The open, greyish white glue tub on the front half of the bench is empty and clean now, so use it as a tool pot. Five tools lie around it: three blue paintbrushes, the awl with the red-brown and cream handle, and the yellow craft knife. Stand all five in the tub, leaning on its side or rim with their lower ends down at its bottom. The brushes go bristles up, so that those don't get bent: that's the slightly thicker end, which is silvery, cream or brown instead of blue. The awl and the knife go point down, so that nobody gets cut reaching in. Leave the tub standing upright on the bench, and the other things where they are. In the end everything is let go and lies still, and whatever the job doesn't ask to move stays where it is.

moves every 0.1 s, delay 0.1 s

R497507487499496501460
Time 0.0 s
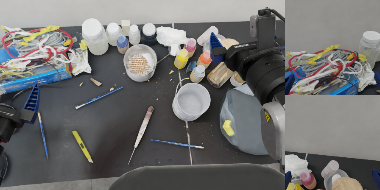C576 R555666333484556581598501518102e583661223 L423670303522525594597499477102e439658180

R494513473497492501460
R496517466496491500460e527488466
R498511477497494500461e526488476
R497514476497494500473
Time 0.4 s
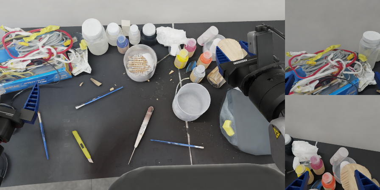C576 R553671323475559577596503529042e588658214 L423670303522525594597499477102e439658180

R492514471498492501488
R493518466497491500500
R497512476498494500500e512487475
R497512476498494500500e511486475
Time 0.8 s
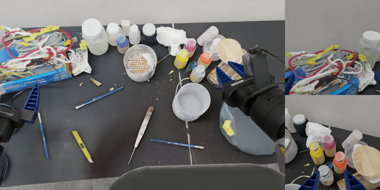C576 R550676313467561572592505538031e593654204 L423670303522525594597499477102e439658180

R493514471499492500500
R492517466498492500500
R494513475498494500500
R493513476498494500500
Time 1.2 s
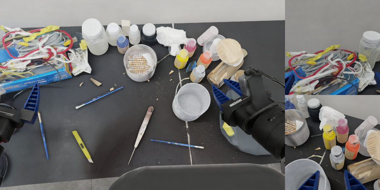C576 R548681301459562567587506549031e597647192 L423670303522525594597499477102e439658180

R491515471499492500500
R490518466498491500500
R494514475498494500500
R494515476498494499500
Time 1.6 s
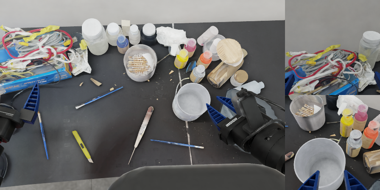C576 R545686291452562562582506557031e599642185 L423670303522525594597499477102e439658180

R491517472499492499500
R490520468498491499500
R490522469498489498500
R488524471499487498500
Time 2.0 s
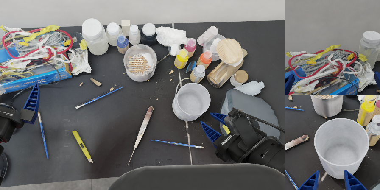C576 R542692281446564555574504567031e601636181 L423670303522525594597499477102e439658180

R493517481499492499500
R494515486498491497500
R492517486499487496500
R491518488499485495500
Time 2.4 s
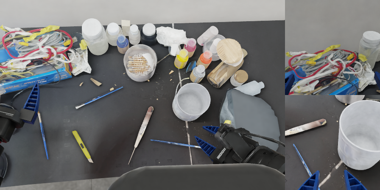C576 R538700272440567544561502580031e606633184 L423670303522525594597499477102e439658180

R493517491499486495500
R493514495499485494500
R494513496498485493500
R494510499498485492500
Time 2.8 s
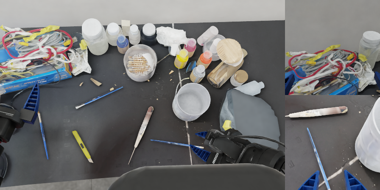C576 R536706269438572532545499589031e610635192 L423670303522525594597499477102e439658180

R495509499498485492500
R496504501499491496500
R497504501499493496500
R497506498497491494500
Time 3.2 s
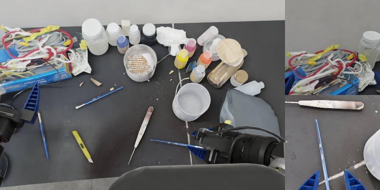C576 R534709269441579519529498596031e612638203 L423670303522525594597499477102e439658180

R497505500498490494500
R497505502499492495500
R497507500498493496500
R496506500497494496500
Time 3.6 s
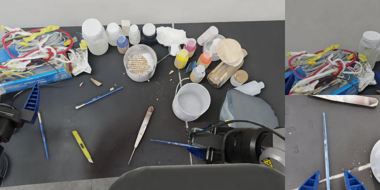C576 R533711269446583510517499599031e612641211 L423670303522525594597499477102e439658180

R498503500499496498500
R498501501
hold
hold
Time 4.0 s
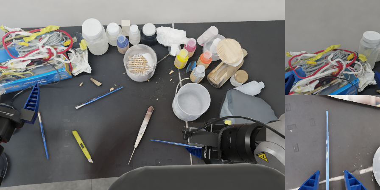C576 R533712269447585508514499599031e611642214 L423670303522525594597499477102e439658180

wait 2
R499503498499500500490
R499505497499500500490
R499504498500500500494
R500504498
